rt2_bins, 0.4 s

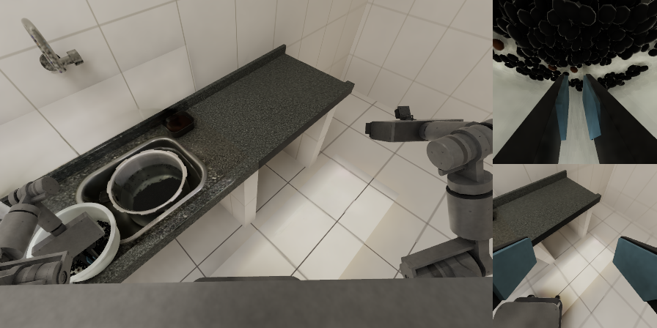R 534 -388 353, 74 1 -67, 2 -100 1, 82. L 276 481 33, -35 -35 -87, 71 -70 -1, 14. Base. Camera 77 -2 816, 59 0 -81, -1 -100 -1

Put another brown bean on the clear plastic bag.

0 128 128 128 128 128 128 0 128 128 124 128 128 128 218 128 128 128
